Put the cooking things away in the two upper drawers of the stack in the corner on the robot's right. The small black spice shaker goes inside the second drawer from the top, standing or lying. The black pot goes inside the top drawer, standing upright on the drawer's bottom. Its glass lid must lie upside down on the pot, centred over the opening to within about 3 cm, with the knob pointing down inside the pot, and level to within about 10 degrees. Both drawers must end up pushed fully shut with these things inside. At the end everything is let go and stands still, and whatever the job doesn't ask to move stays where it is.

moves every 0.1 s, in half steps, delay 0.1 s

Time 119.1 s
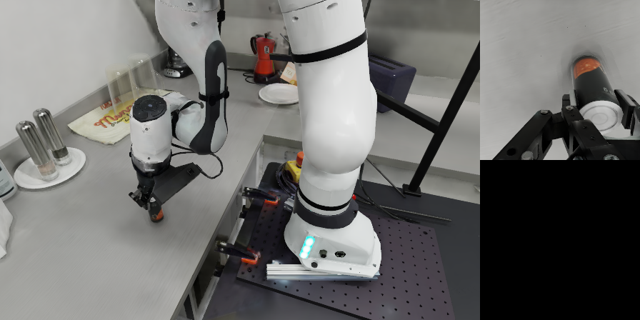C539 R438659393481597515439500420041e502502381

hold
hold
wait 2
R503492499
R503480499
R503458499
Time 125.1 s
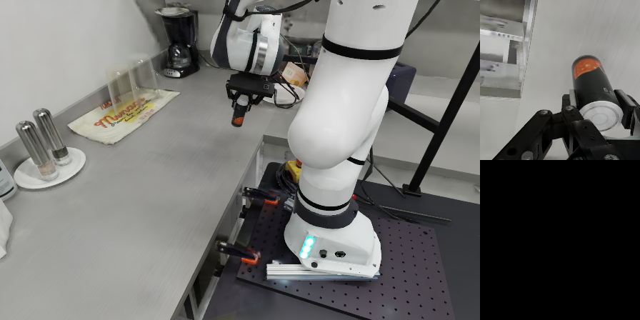C539 R503628476481595525403478509041e538490382

R654620556498542482490
R637632544497538480490
R624642534494536481490
R604652525494534483490
R589658519492534486490
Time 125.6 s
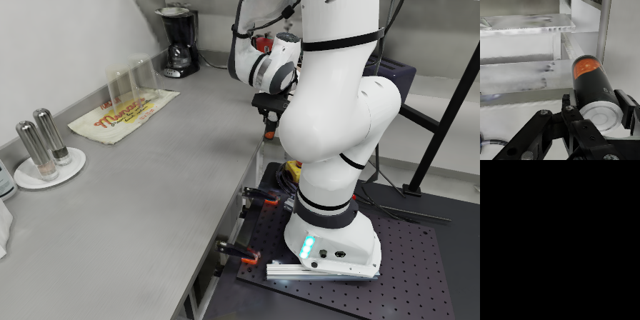C539 R531650483497597525407488535041e527500401

R579664513493534491490
R575666511494534493490e539628639
R573658511495534496490
R573648511494534498490
R573640511496534499490
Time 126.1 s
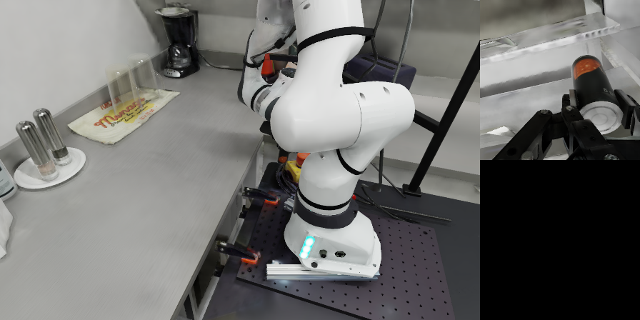C539 R546678482505598518417494555041e531520425

R573634511498534499490e578624577
R573630511501532498490
R577630510501532498490
R580628515503530497490
R579628522505526498490
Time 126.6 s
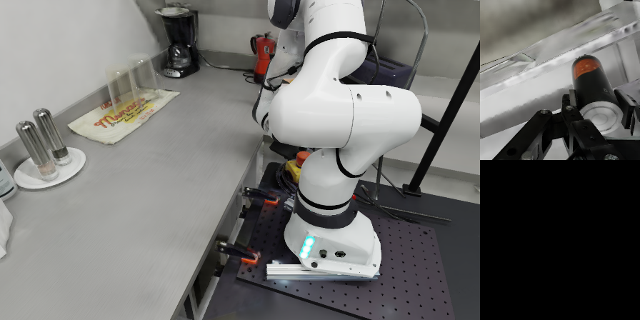C539 R559703481507599513429496570041e545542438

R570618524506516496490
R565608527508510495490
R544572525507506494490
R521546517504504495490e507550505
R503538497
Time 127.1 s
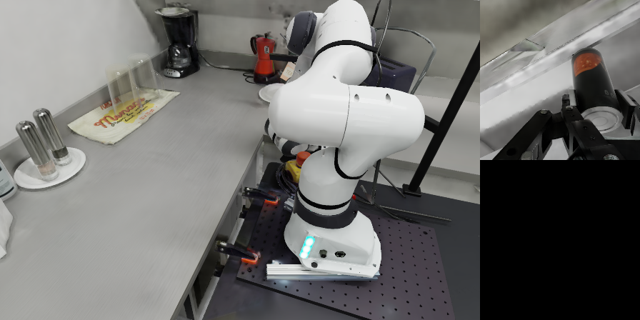C539 R571719485509598516434494575041e557559441

R498524495
R500512496
R500504496
R502500494
R502500494
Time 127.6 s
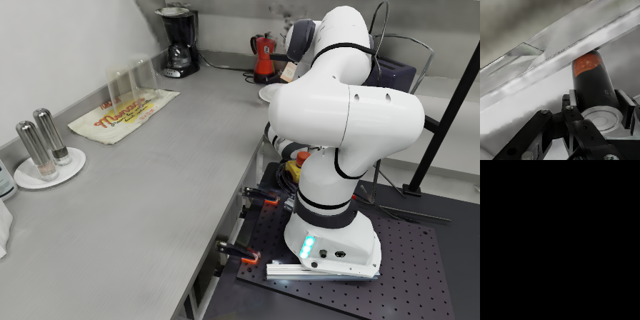C539 R571723485509598515435494576041e557563442

R502498494
R504498495
R504498495
R504498495
R502498494
